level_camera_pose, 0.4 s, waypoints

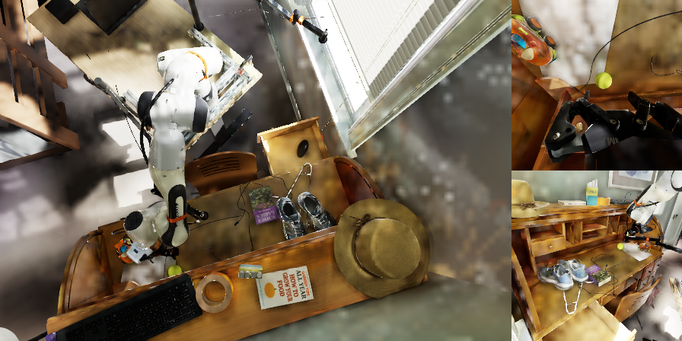R -389 1318 -138, 7 88 -46, 99 0 15, 88. Camera 1642, 0 98 18, 100 0 0
R403830215507588454599500515088

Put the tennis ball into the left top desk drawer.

R406861198506588454599501515089
